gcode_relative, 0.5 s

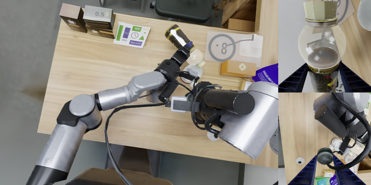R 345 -175 353, 15 15 -98, 98 11 17, 40. L 592 -177 201, 76 -51 -41, -33 25 -91, 67. Camera 282 1 908, 10 1 -99, 15 -99 0

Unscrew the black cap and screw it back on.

T1 G91 G1 X4.2 Y4.3 Z-0.2 A0.0 B0.0 C0.0 S0.0
T2 G91 G1 X-30.0 Y19.6 Z-9.1 A-13.2 B8.3 C1.7 S26.5
